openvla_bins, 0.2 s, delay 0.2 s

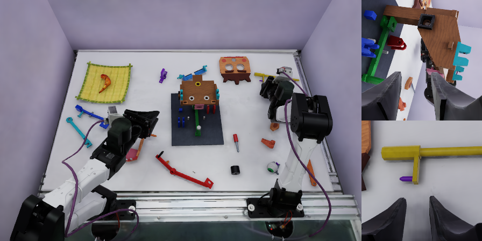R 396 -166 1160, 3 -72 70, 98 15 10, 23. L -96 -16 905, 33 -62 71, 17 -70 -69, 32. Camera 954, 1 -49 -87

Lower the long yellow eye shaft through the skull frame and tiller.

129 115 132 131 127 129 73 128 128 128 128 128 128 98
